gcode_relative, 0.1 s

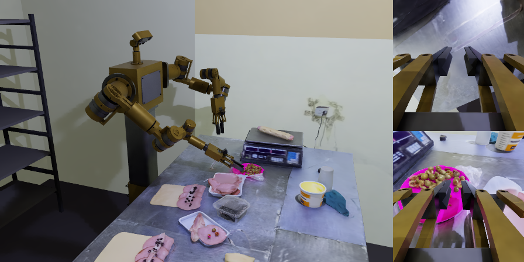R 570 8 47, 85 19 -49, 21 -98 -2, 18. L 369 275 147, 13 -7 -99, -47 -88 0, 22. Camera 932 -1743 914, -32 88 -34, 94 34 0

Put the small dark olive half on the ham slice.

T1 G91 G1 X1.3 Y0.0 Z-4.2 A0.0 B0.0 C0.0 S16.9
T2 G91 G1 X0.0 Y0.0 Z0.0 A0.0 B0.0 C0.0 S23.5
